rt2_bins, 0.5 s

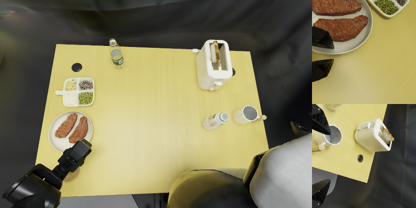R 275 -446 245, 76 29 -58, 37 -93 2, 92. L 180 488 27, 45 -5 -89, -61 -74 -26, 21. Camera 150 201 866, 28 -7 -96, -2 -100 7

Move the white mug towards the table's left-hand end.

0 135 134 118 126 134 145 110 120 130 146 128 128 128 194
